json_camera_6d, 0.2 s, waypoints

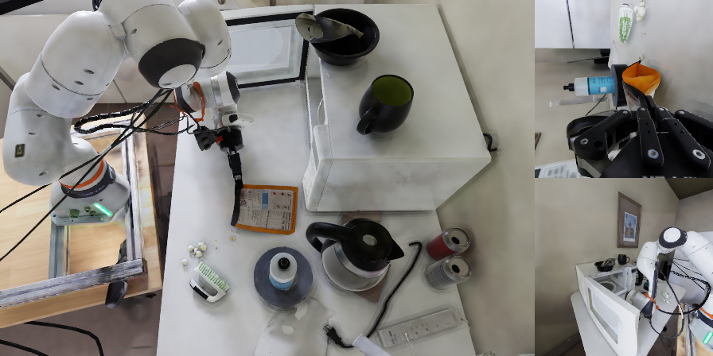R -83 21 1011, 21 95 -22, -5 24 97, 6. Camera 960, 0 -46 -89
{"arm": {"position": [-0.083, 0.021, 1.011], "rotation": [-0.976, 0.193, -0.099, -0.052, 0.236, 0.970], "gripper": 0.006}}

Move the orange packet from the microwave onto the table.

{"arm": {"position": [-0.083, 0.022, 1.012], "rotation": [-0.976, 0.192, -0.098, -0.053, 0.223, 0.973], "gripper": 0.004}}
